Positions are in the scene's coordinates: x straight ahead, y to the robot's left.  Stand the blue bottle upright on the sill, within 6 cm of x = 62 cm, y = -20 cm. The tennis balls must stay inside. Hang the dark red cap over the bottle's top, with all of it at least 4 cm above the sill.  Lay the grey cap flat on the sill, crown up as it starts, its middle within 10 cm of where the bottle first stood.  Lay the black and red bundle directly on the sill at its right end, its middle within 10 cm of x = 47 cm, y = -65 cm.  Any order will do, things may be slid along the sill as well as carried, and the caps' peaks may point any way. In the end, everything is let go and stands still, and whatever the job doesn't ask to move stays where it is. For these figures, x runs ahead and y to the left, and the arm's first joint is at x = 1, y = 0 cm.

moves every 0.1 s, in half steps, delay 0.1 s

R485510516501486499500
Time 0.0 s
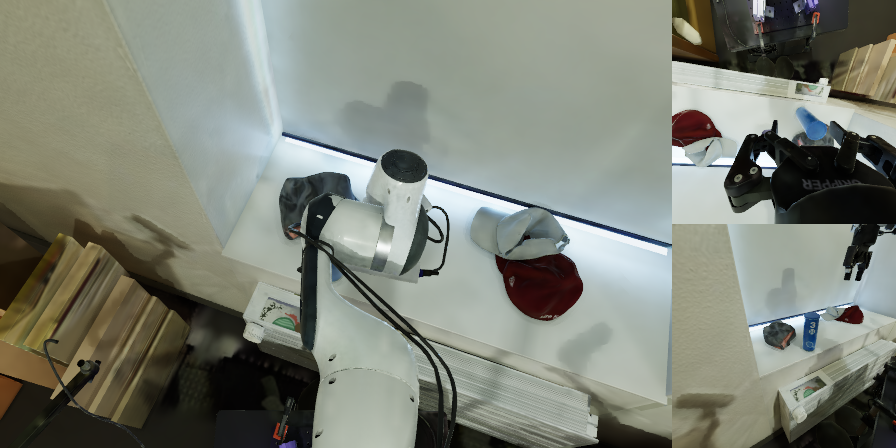C563 R515737349491600499402491519088e499650233

R472520534503472497500
R455532551504458496500
R448542566505450494500
R445546572505446494500
R447544576505444494500
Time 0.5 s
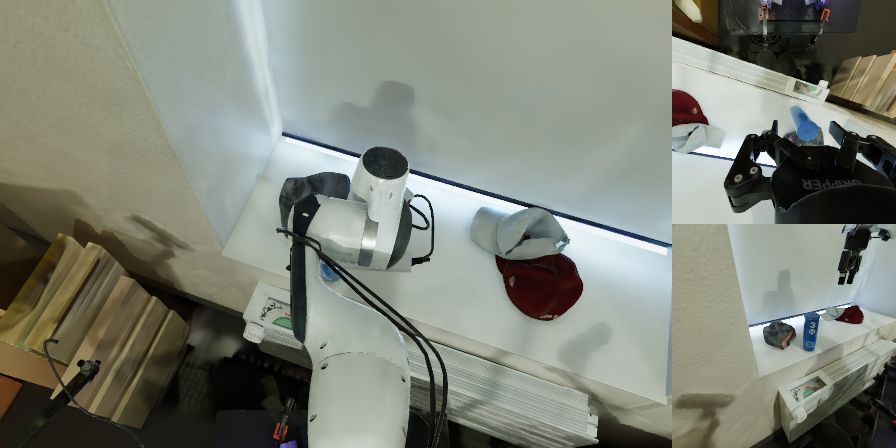C563 R508741354492600500400492501088e499650237

R448540580505444494500
R450536581505444494500
R450536584507442493500
R450536584507442493500
R447536584505442491500
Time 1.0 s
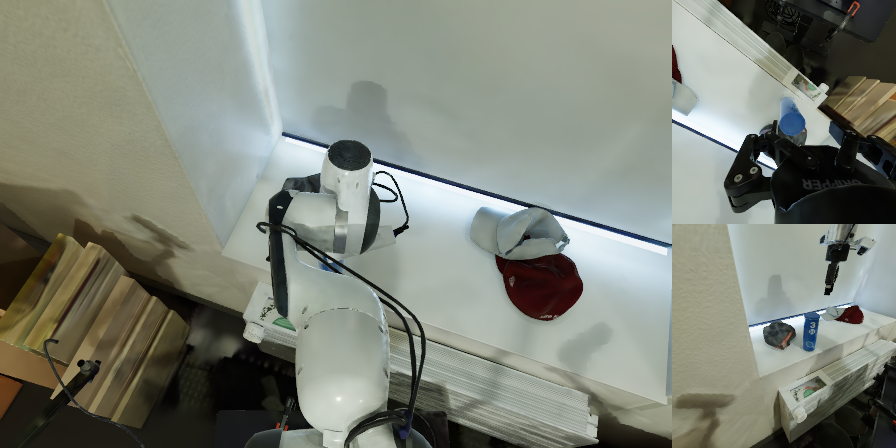C563 R498750365495600502406496467088e498650248

R448538586505442491500
R448538586505442491500
R450538587507442493500
R450538587507444493500
R450538587507444493500
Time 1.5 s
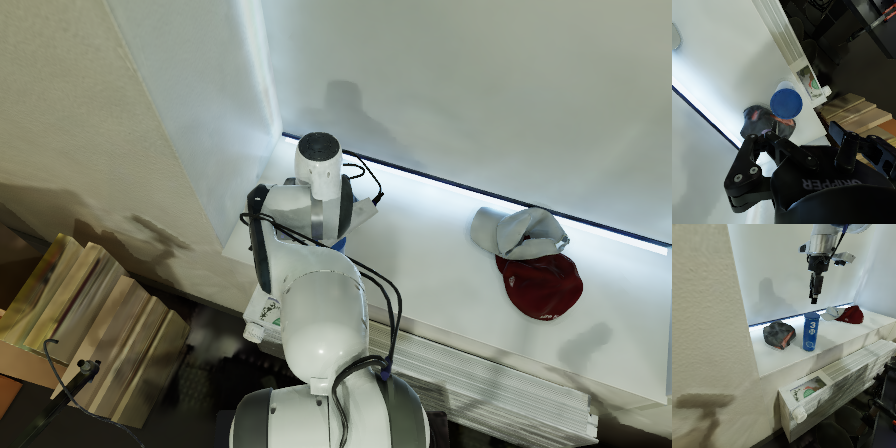C563 R487757377497600505423501437088e496652261

R447538587505442491500
R446538589505442491500
R446538589507442493500
R446540591507442493500
R447540590507442493500
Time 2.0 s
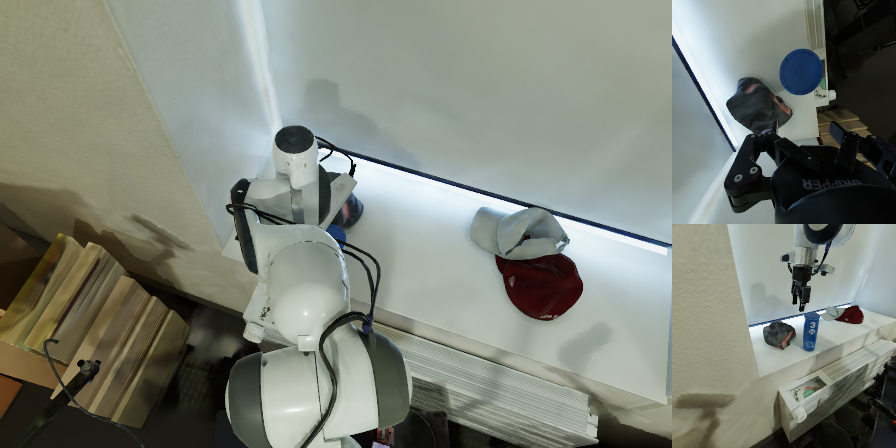C563 R477765389499600508449506414088e493656273

R446540591508442491500
R444540590508442491500
R446538589508444494500
R459528571507460495500
R465524568507464495500
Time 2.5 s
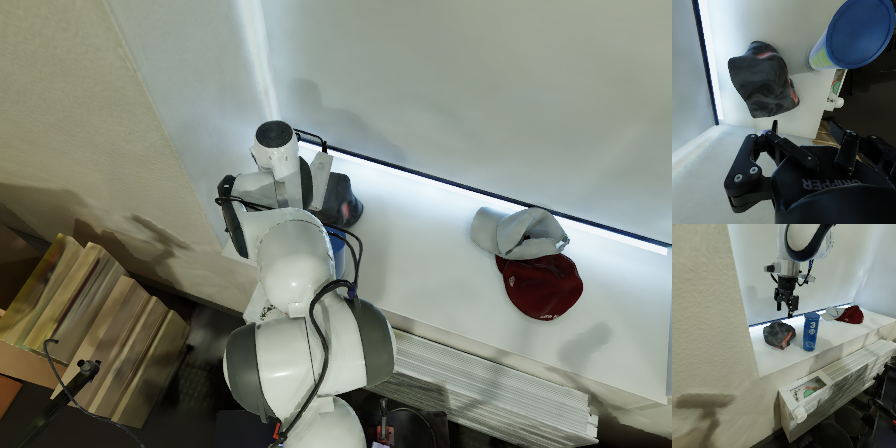C563 R467773401499599511480511403088e490663285

R470518562505466494500
R471516558504468496500
R472514554504472496500
R480510542503480497500
R485508537504482498500
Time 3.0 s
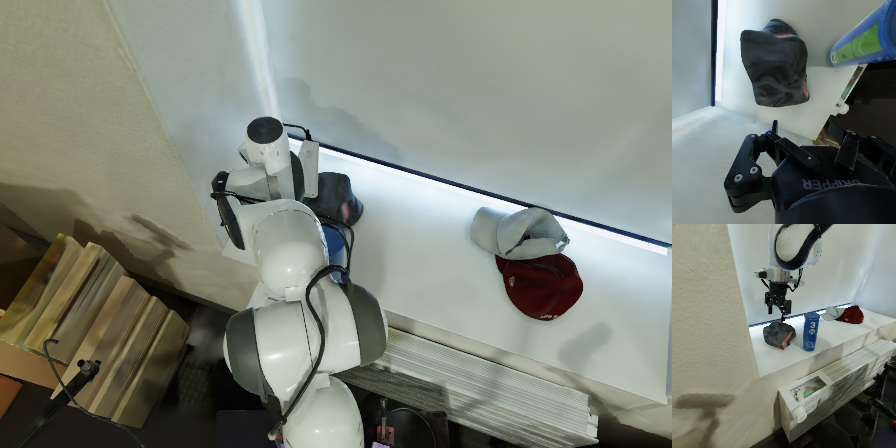C563 R462777408499599513498513401088e488668291

R486506536504484498500
R486504536504484498500
R486504536504486498500
R484506535504486498500
R486506533503486497500
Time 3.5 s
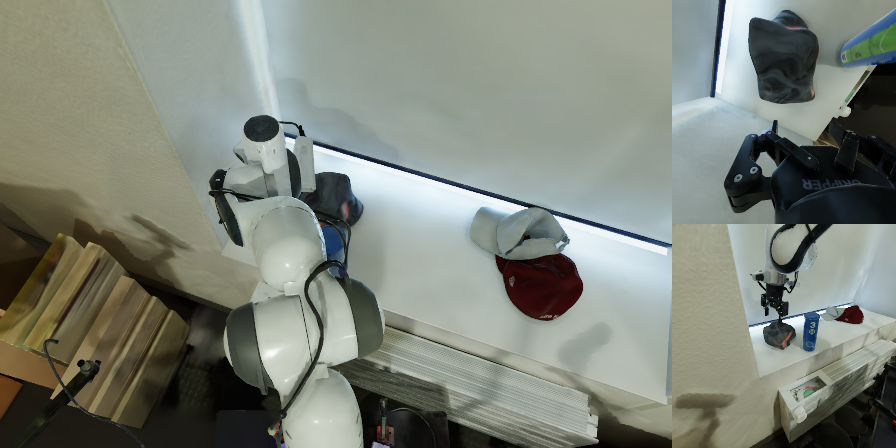C563 R460778411498599514506514401088e487670294

R489506530503488497500
R493502529503490497500
R495500523503492500500
R498498520
R497496519
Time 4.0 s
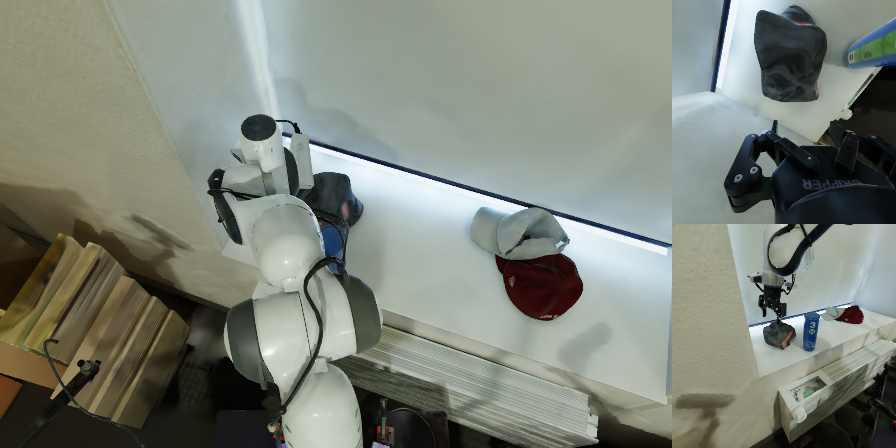C563 R458779413498599514511515402088e487672296

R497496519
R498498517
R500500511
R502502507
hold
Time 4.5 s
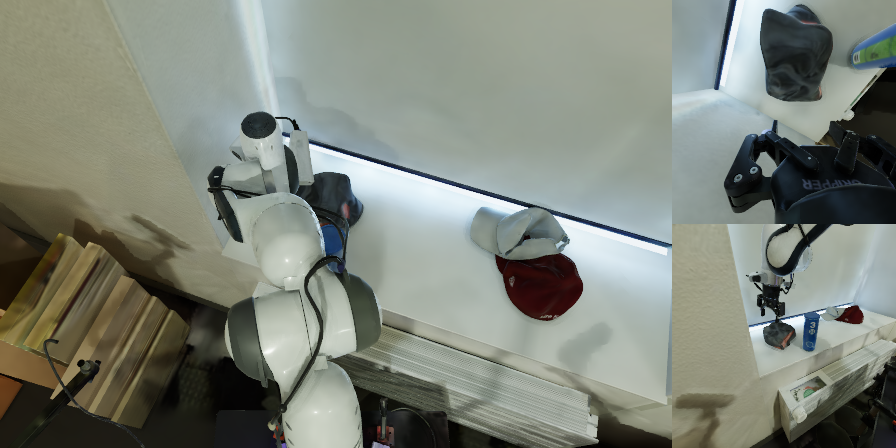C563 R458779415498599516513516402088e487672297

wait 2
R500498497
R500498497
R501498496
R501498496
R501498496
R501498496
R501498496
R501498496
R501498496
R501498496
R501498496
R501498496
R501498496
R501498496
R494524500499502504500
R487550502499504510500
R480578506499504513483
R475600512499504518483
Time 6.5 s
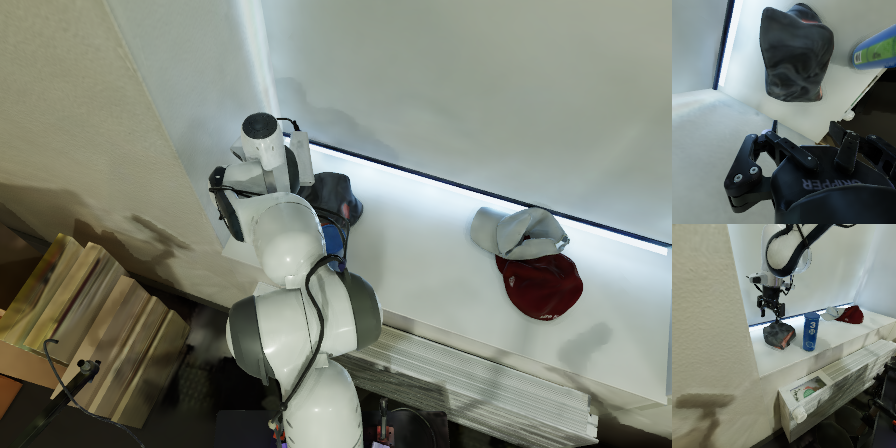C563 R458781415497599515513515402086e487674298

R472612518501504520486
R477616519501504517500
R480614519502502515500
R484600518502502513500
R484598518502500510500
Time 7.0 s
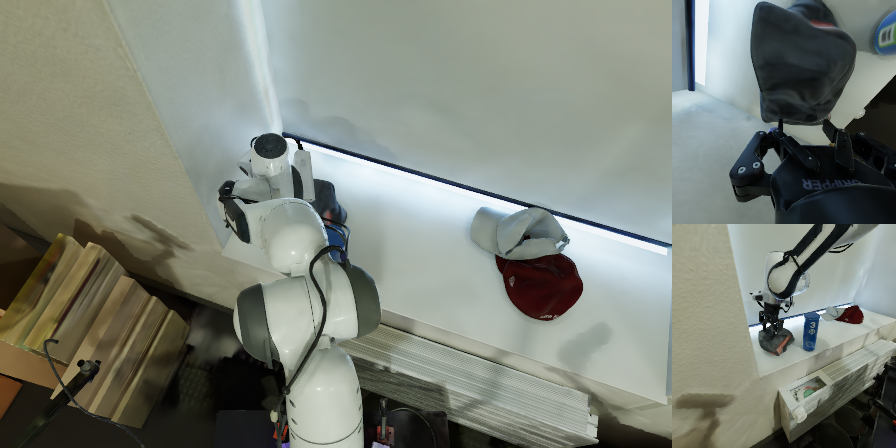C563 R455799415490598514509515402070e488680304

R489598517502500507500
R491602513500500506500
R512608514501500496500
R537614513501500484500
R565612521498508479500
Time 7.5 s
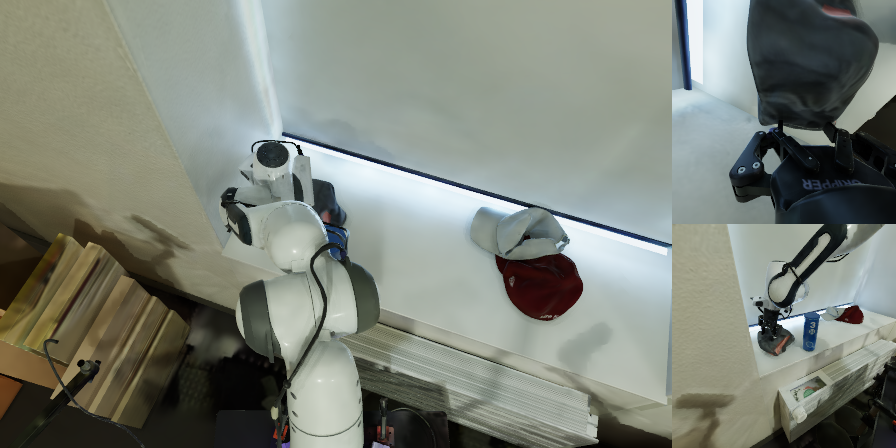C563 R454804418489598518509519402071e488684306

R590610529496520478500
R612608538494532483500
R600608527492528488500
R500500500500500500500
R500500500500500500500
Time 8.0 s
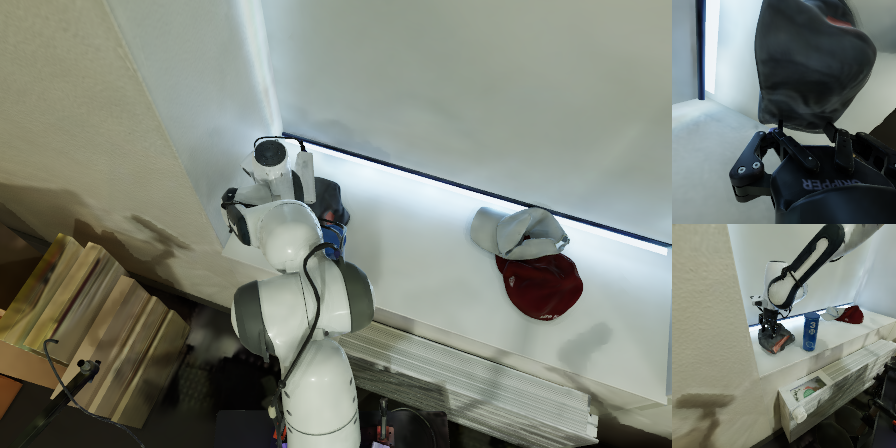C563 R458803422494598521504522402071e486685307

R486494492
R491504489
R500506489
R502504491
R502504491
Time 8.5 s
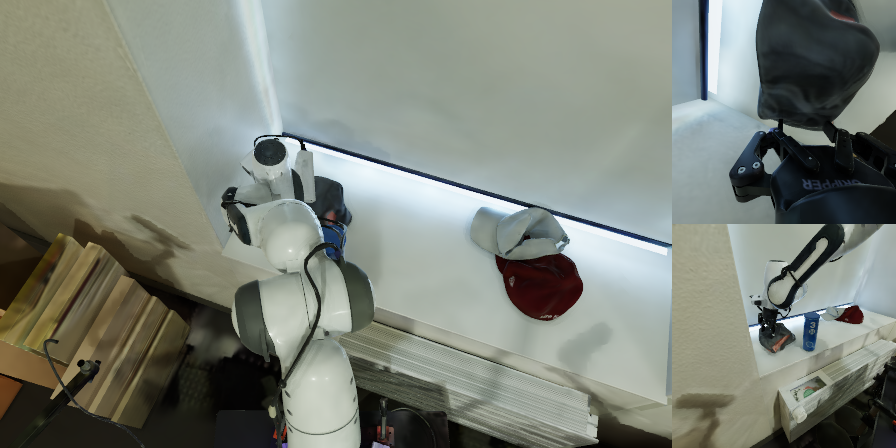C563 R457803422494597522505522403071e486685307

R501502493
R501500496
hold
hold
hold
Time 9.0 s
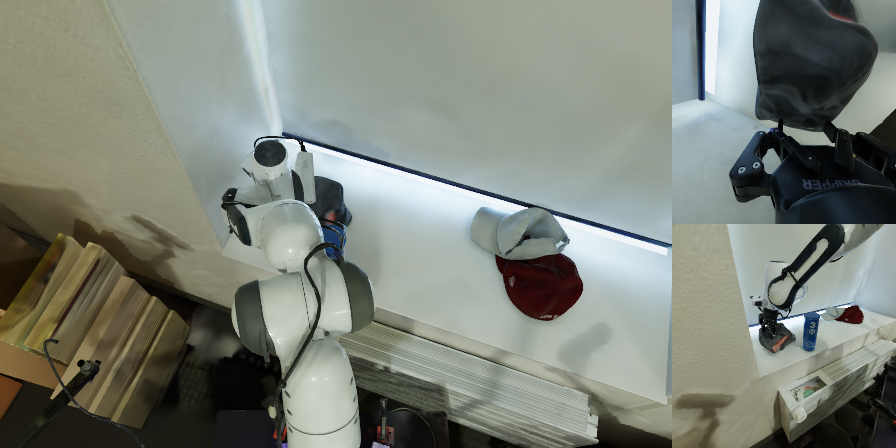C563 R457803422494598521505522403071e486685307

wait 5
R487500502496510510500
R475498504492518520500
R461496507487528532500
R451496515485534537500
R446510523486530536500
R440530529490526532500
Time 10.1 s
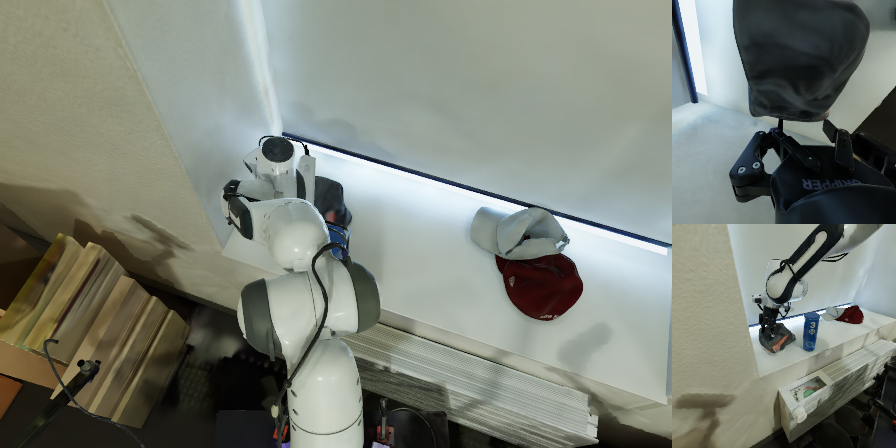C563 R453802420484597516493515401071e488685307

R440554532493518526500
R443570532495512520500
R463576531496510513500
R483576533497508506500
R519558539495514493500
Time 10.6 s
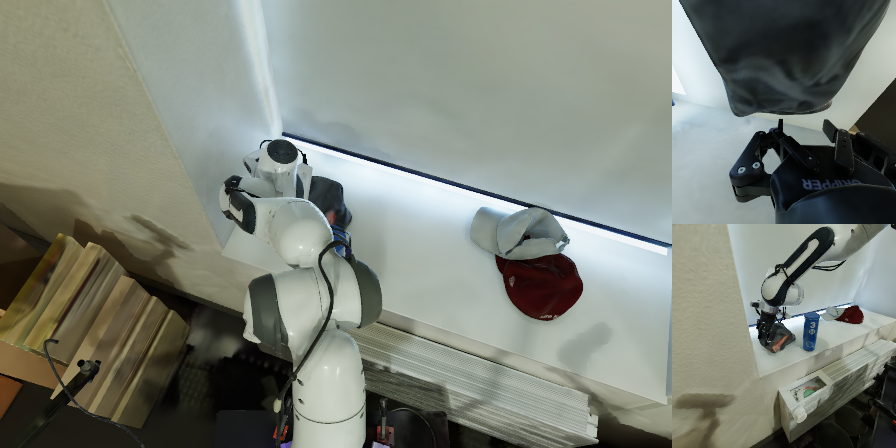C563 R446809419474596512486508401071e489690311

R547542543494520480500
R574528549492528471500
R586518549490534466500
R568518544493530472500
R571522541493530475500
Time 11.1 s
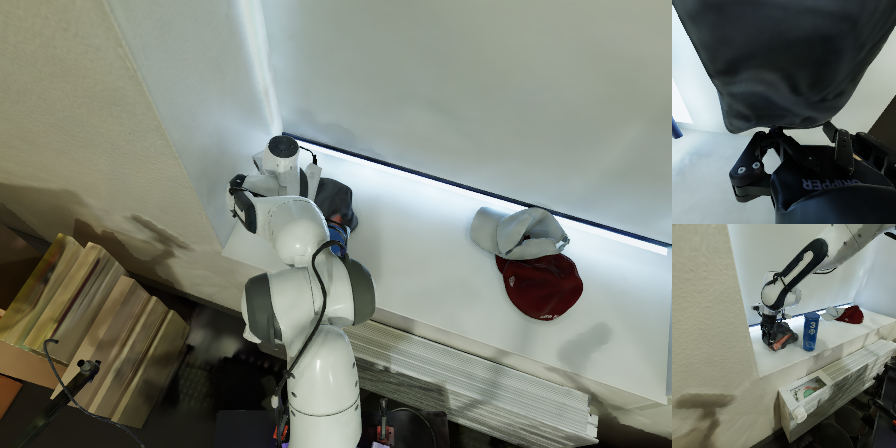C563 R456813422486599508476505403071e487695313

R578524539492532476500
R571524535492530479500
R579524535494532483500
R583522531495534487500
R572522528497530492500
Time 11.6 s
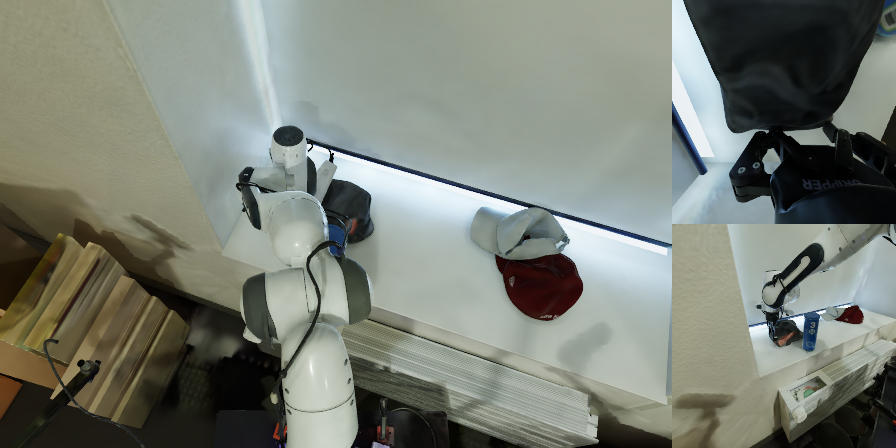C563 R470814425498600503461502408071e487698315

R579522521497532494500
R583520516497536497500
R573520515497532500500
R575518510497534500500
R579518505497536503500
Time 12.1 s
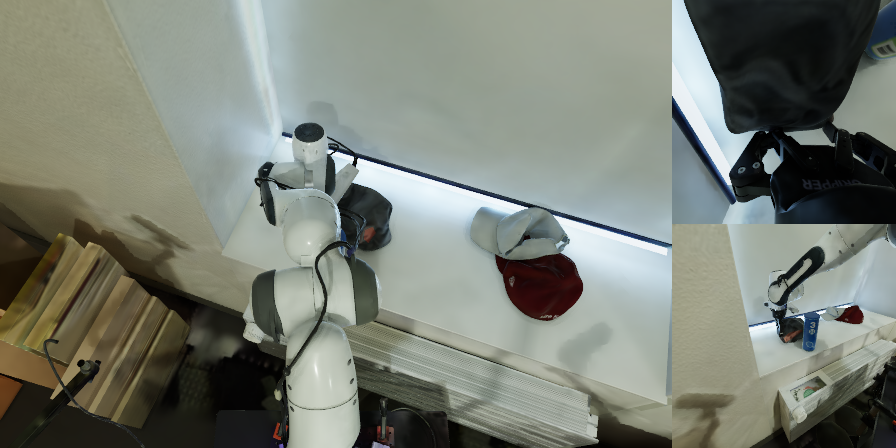C563 R485814425501600500445501416071e490699315

R567516504499532501500
R572516496497534503500
R576516488496536504500
R565516486496532504500
R570512477495534506500
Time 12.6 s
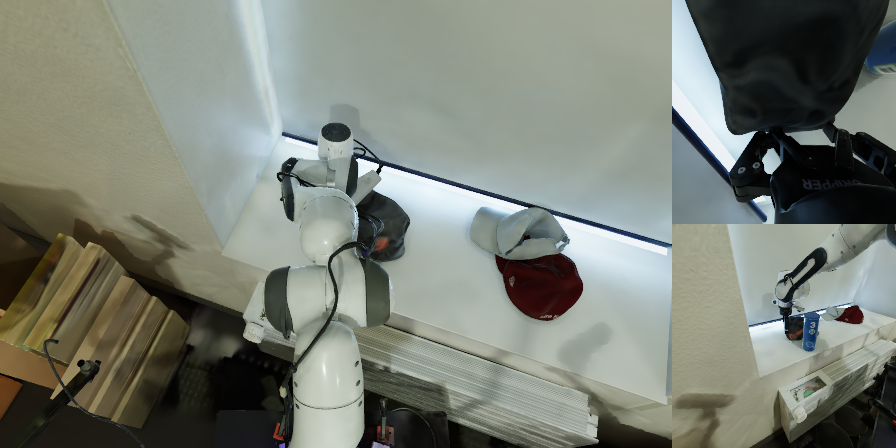C563 R499815424499600499431498427071e496699316

R574510470495536506500
R562506471495532506500
R563504458493530507500
R563500446493530507500
R552500450493526507500
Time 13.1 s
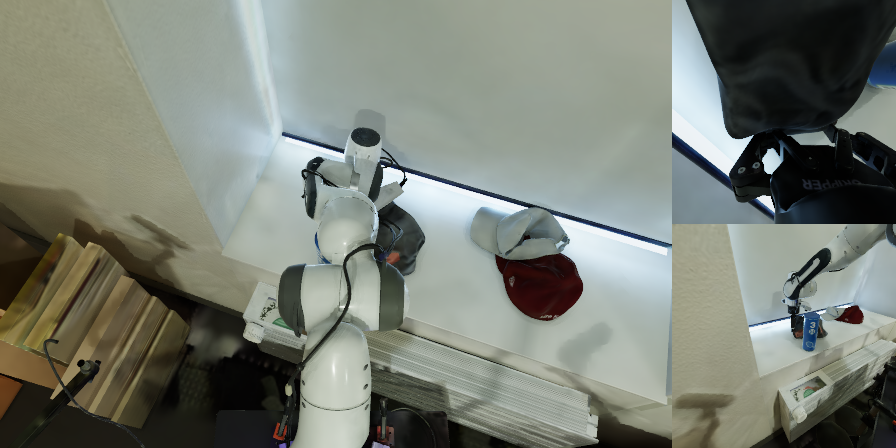C563 R513816419495600496420493440071e501697315

R550500437493518507500
R545498427495510509500
R533500432496506507500
R525498423497492506500
R519498417502482504500
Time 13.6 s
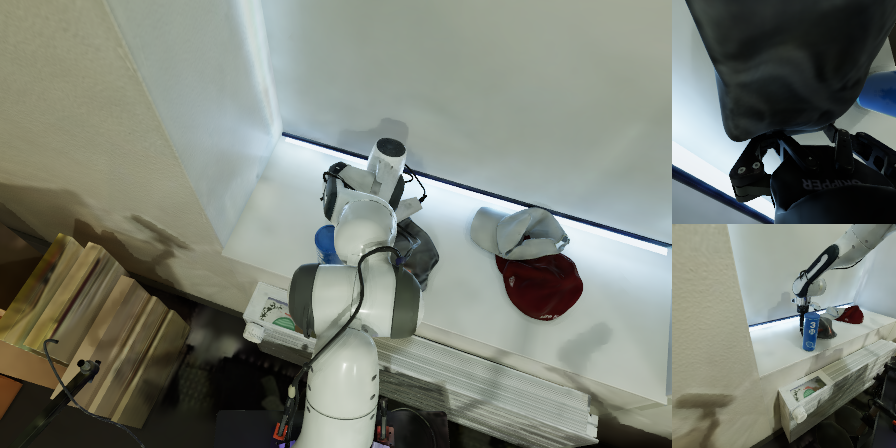C563 R522817408490599492417487446071e506692312

R513498427503480503500
R512498422504472501500
R513498415506466500500
R513500427506468500500
R521498421507466498500
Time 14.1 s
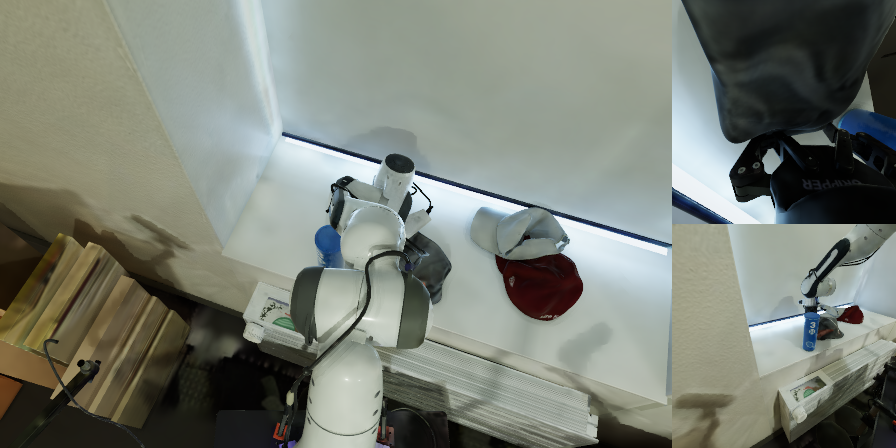C563 R525817394490599489427485433071e508684306

R529498418508462497500
R527498432508466497500
R534498428510464495500
R541496426511462494500
R536496440511468494500
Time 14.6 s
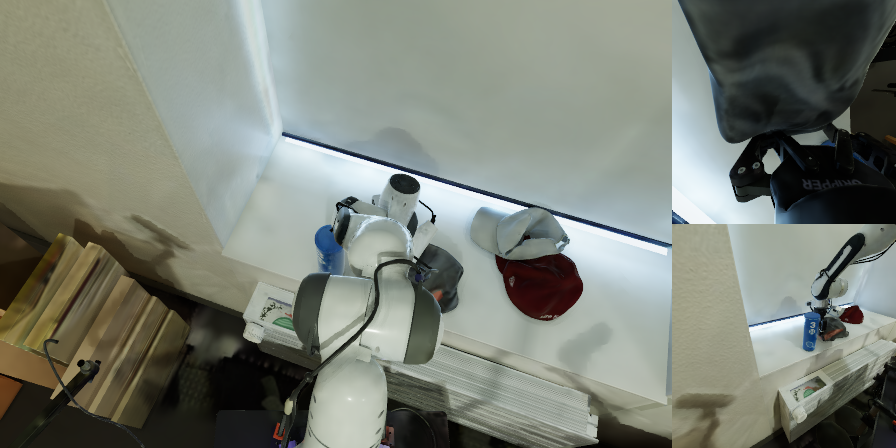C563 R530817380492599488444486418071e509676300

R543496436511466494500
R548494436514462494500
R543496447513466495500
R545494451513468495500
R545494460511472497500
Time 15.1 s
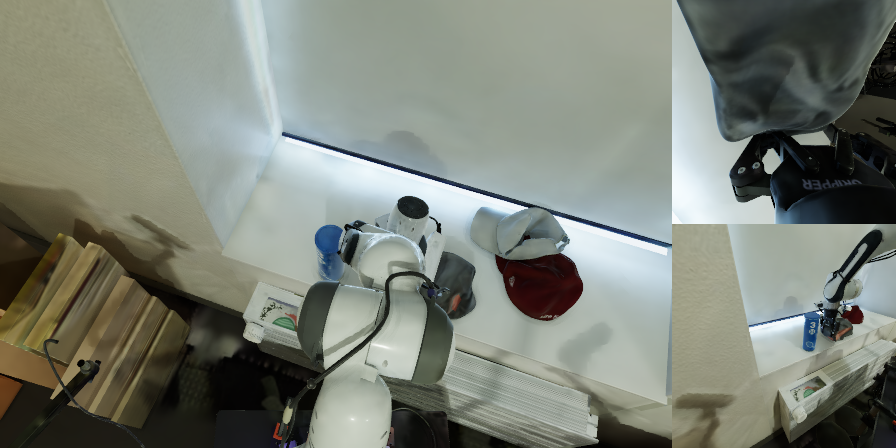C563 R537817368497600491464491407071e512670293

R541494467511474497500
R539496473511478497500
R531496485511484497500
R526496489510486495500
R524496495508488497500
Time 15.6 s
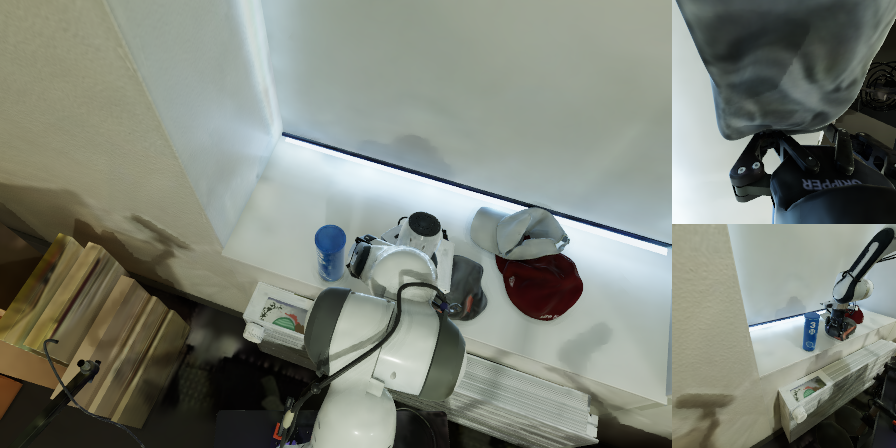C563 R543817361498600494478494403071e514668289

R522496496508488497500
R524496498508490497500
R525496499508490497500
R527496497508490497500
R523496502508492497500
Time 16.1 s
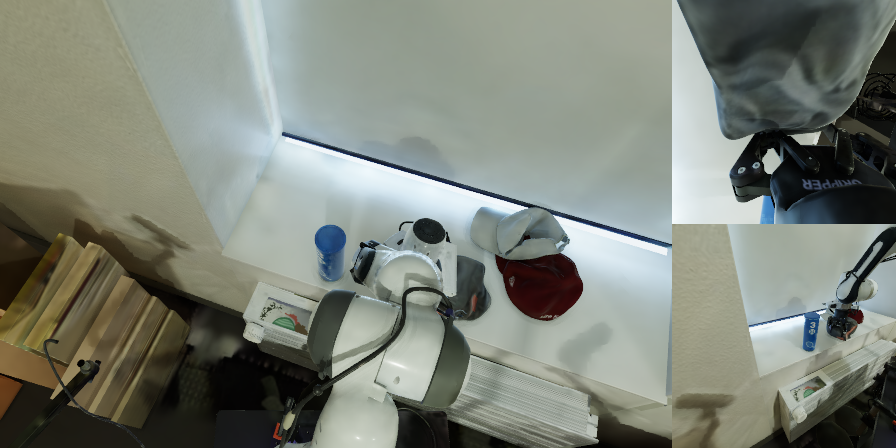C563 R545817358498600495485495401071e515667287

R517496505508496497500
R514496508507498495500
R512496511506500497500
R510496512506500497500
R510496512506502497500
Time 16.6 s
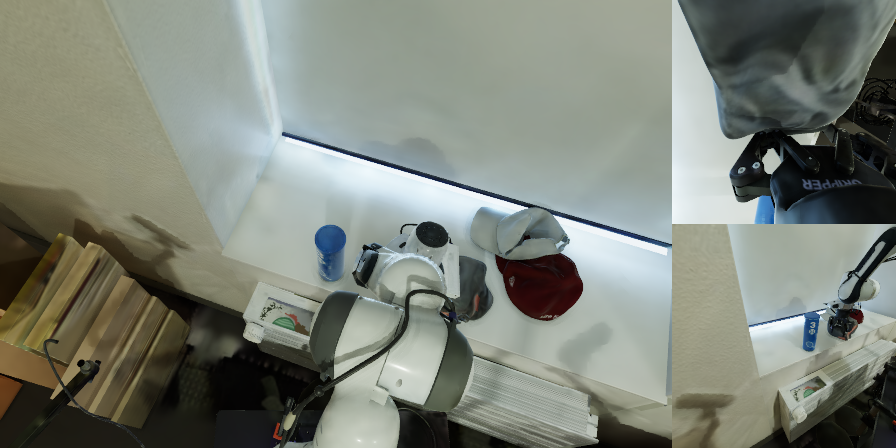C563 R547817357499600496488496401071e516666287

R509498511506502497500
R507498507
R504500504
hold
hold
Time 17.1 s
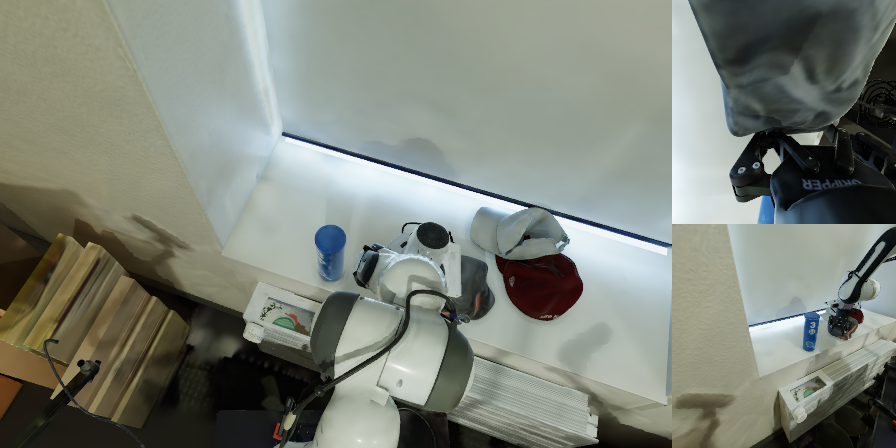C563 R548816358500600499487499401071e516666286

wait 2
R485478502
R470454503
R446422505502514504500
R424396503503526506500
R411394499503540508517
R404400498503548511517
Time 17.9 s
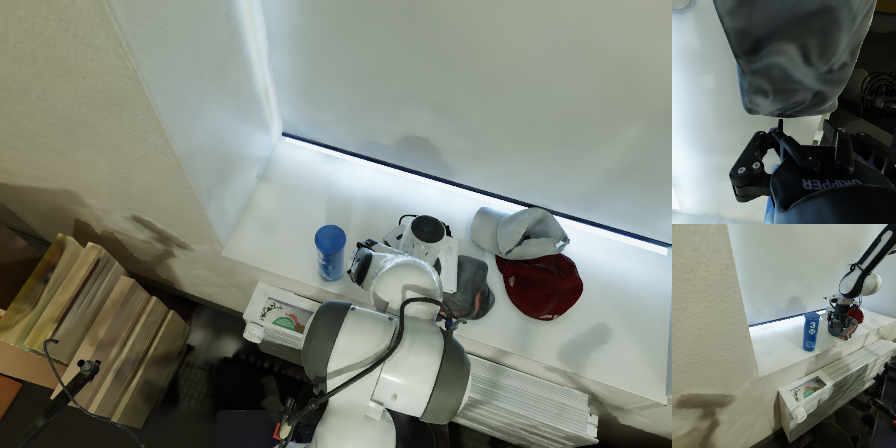C563 R543807361500600502481502402072e513662281

R406414495503552514514
R412426495505554515505
R416434496505556515500
R416436496505556515500
R415434498505556515500
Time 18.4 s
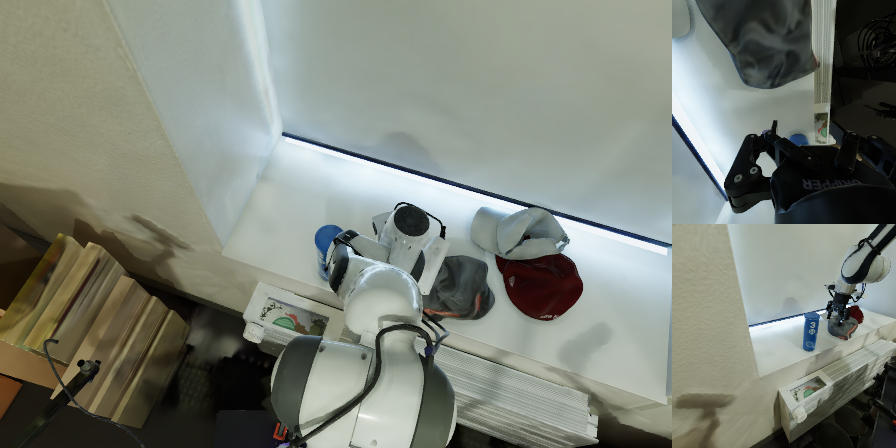C563 R530792363496600508451506413088e505655269

R414434499505556515500
R414432499505556515500
R414432499505556515500
R414432499506556517500
R414432499506556517500
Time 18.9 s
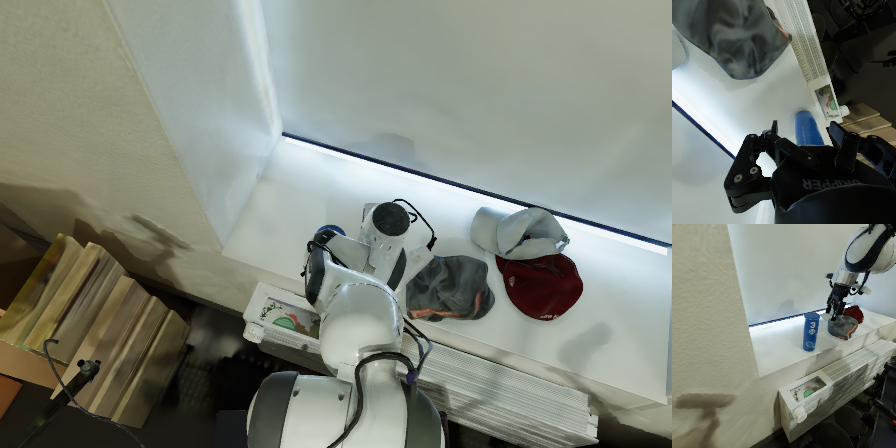C563 R517780365495599516424506436088e500652259

R415432501506556517500
R416434499506556517500
R422440499505552515500
R428446499503548514500
R449464496502532510500
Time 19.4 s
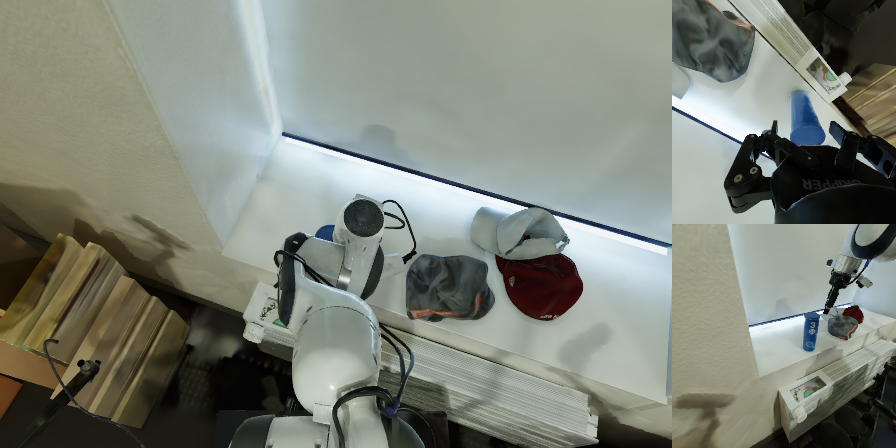C563 R504769367495597524406504465088e495650250

R467480494500518508500
R481494491497508506500
R488500492496504504500
R487502493496502504500
R488502495496502504500
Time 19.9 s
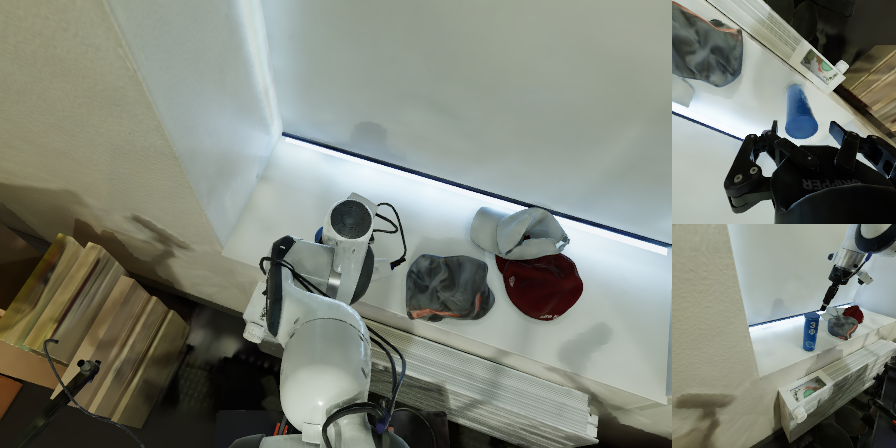C563 R500765367495596527403502475088e493650246

R487500496
R489500498
R493498499
R496498502
R500496503
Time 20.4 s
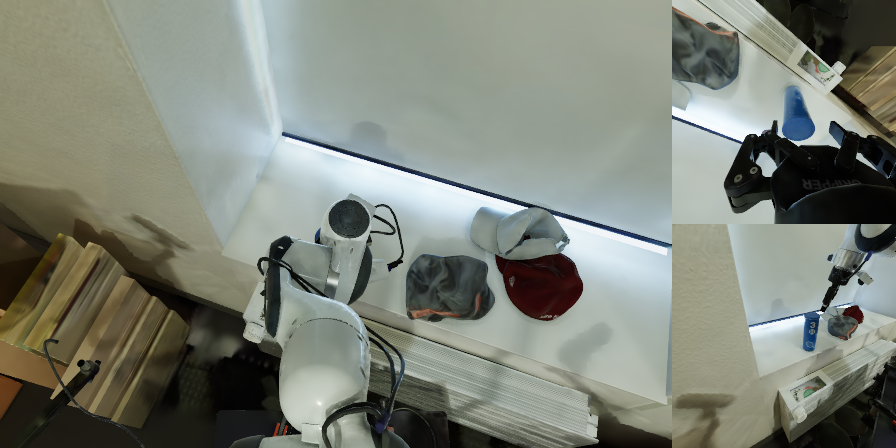C563 R499766366494597525403501476088e493650246

R502496504
R502496504
R502498504
hold
hold
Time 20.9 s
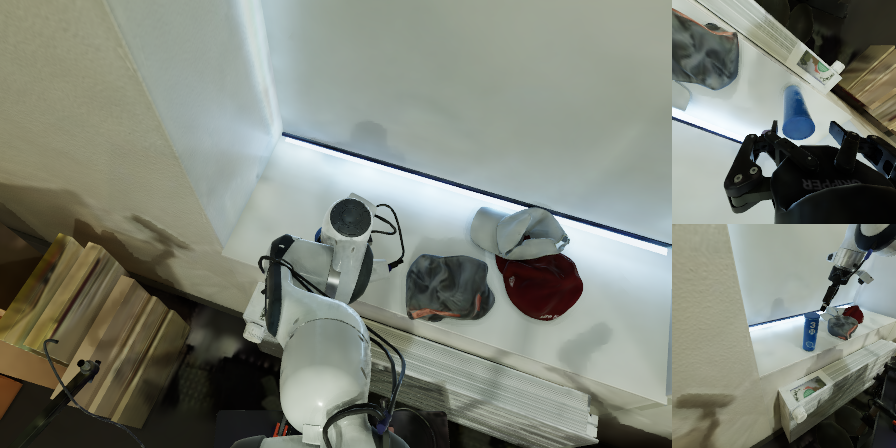C563 R499765366494597525403500476088e494650246

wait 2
R498524511
R494548521
R491570533
R492582544
R492580547
R492570550
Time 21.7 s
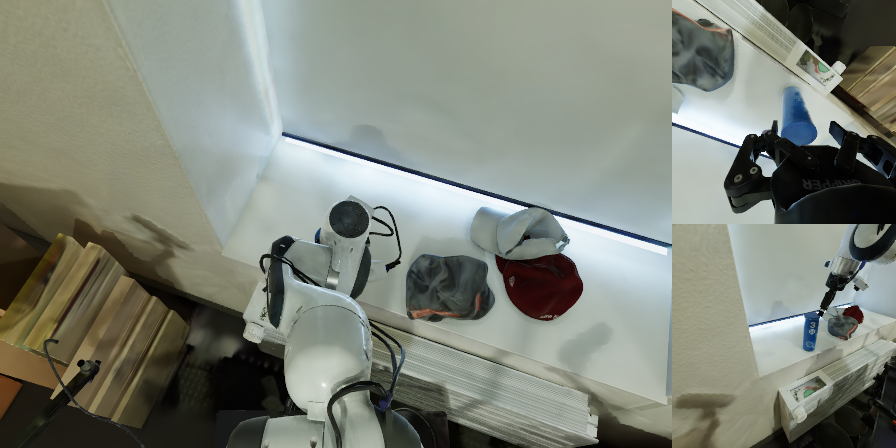C563 R498772368493597524403499476088e495650252

R492556547
R492544544
R493532537
R493526531
R493522529
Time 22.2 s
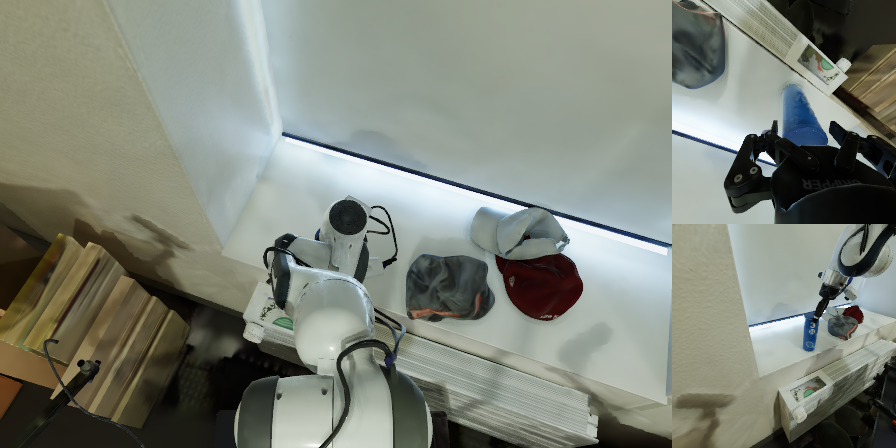C563 R497781373492597523403498475088e497652262

R493522529
R493522529
R493524529
R493522526
R494518521
